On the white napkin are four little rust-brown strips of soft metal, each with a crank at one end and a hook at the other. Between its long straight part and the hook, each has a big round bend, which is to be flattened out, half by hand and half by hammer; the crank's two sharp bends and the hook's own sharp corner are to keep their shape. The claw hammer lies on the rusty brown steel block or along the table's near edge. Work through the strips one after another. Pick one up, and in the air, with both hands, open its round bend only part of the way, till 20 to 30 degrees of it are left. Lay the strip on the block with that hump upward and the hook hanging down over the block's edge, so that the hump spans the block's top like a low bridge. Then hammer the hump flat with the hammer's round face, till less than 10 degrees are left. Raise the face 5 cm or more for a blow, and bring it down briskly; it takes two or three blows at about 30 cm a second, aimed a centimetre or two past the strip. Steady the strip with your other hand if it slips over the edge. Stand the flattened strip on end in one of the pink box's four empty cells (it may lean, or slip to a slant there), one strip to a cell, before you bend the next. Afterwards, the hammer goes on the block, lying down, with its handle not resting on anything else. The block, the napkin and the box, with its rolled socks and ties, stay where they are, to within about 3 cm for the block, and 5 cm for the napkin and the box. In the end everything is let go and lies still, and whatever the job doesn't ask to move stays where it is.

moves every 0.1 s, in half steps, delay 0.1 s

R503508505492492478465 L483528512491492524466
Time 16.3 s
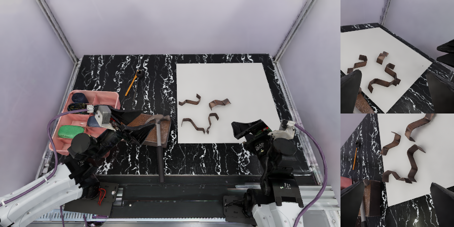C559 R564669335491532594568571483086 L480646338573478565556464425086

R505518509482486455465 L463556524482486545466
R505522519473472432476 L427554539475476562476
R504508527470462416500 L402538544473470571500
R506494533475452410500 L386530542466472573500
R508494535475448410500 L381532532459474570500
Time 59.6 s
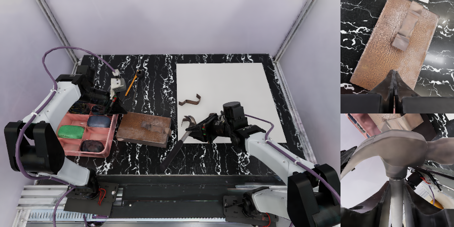C559 R516682338426558533527571435017 L459676359581558509523483404000

R501504498
R501504498
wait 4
R524526489480514481490 L523508500512522489540
R547552477461526466490 L543516501525542476540
R576568464446540443490 L572538504536558459540
R596568462441550427490 L591558505542566449510
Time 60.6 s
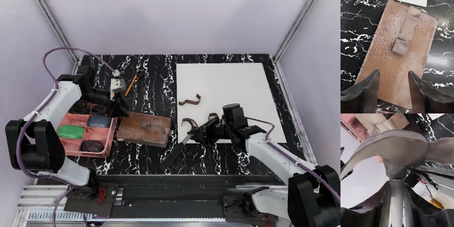C559 R519686335432567530529562427017 L461676359585553505514487402040

R609552464444552416490 L594574502536558449506
R614540464452550410490 L587582498532544454500
R621536459459544405490 L562576494520526470500
R627538454461542399490 L540568492510514485500
R625548457465534400490 L522548492503506493500
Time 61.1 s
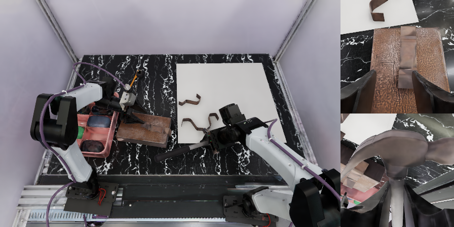C559 R534694329473594519528527408017 L476689358594532486484502401048

R620554463471528402490 L510540490
R587566475481518428490 L504530488494502498500
R558572488491510451490 L503524487492502501500
R543562494495506468490 L502522488490502500500
R541558487496504473490 L502522488490502502500
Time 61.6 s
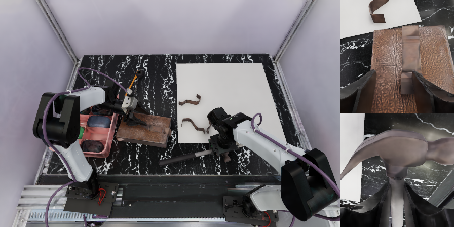C559 R543704325507599508523506403017 L477692358594530485483507402048

R542546483493504474490 L502522488490502502500
R543538478491502472490 L502522488492502504500
R542528480491502472490 L500520490493502502500
R543522478491502472490 L500514490
R543518478491502472490 L498510493
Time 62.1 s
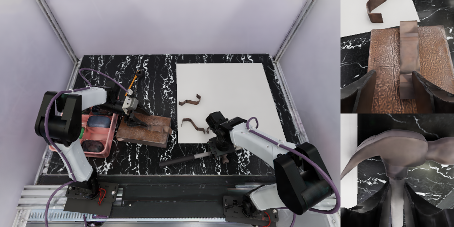C559 R543710325507599508523506403017 L478694358594529484482504402048

R544516477491502472490 L498506493
R546516478491502472490 L498504493
R546516478491502472490 L497504495
R543516478490502474490 L498504496
R541514482493500477490
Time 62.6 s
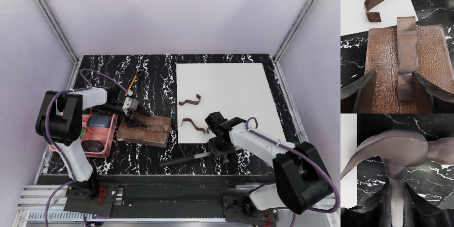C559 R543711325510599508522505403017 L478695357594529483482503402048

R535508482494500479490
R527504486496500486490
R519502487495500491490
R513502487495500493490
R508500491
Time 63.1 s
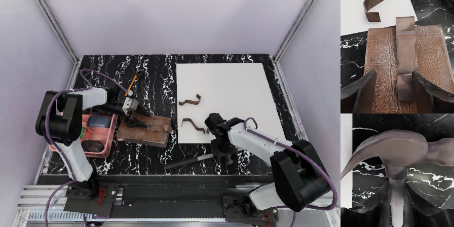C559 R547712324518598506522502403017 L478695357594529483482503402048

R503500493
R501500493
R498500496
R498500496
R497500497
